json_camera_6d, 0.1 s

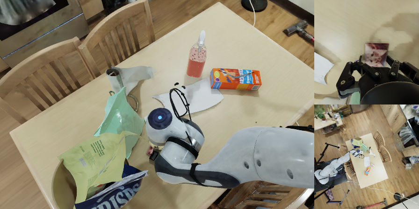R 15 189 934, 2 45 89, -43 81 -40, 88. Camera 918, 0 -45 -89
{"arm": {"position": [0.015, 0.189, 0.934], "rotation": [0.902, 0.374, -0.214, -0.431, 0.809, -0.401], "gripper": 0.088}}

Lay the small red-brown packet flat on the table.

{"arm": {"position": [0.015, 0.188, 0.930], "rotation": [0.902, 0.375, -0.213, -0.430, 0.809, -0.401], "gripper": 0.048}}
